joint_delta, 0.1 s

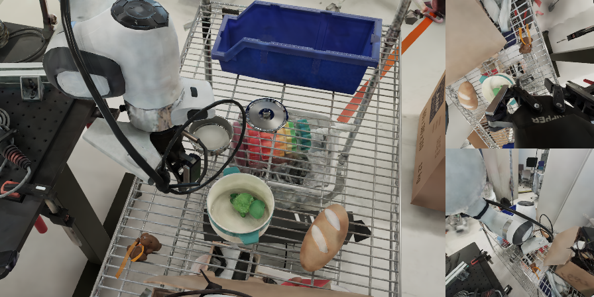R joints -10 29 6 -122 -20 152 -57, 584 -44 102, 4 -10 -99, -94 34 -8, 65. Camera 796 -420 823, -16 53 -83, 96 28 0

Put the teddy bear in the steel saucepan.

R467479488461494525465499
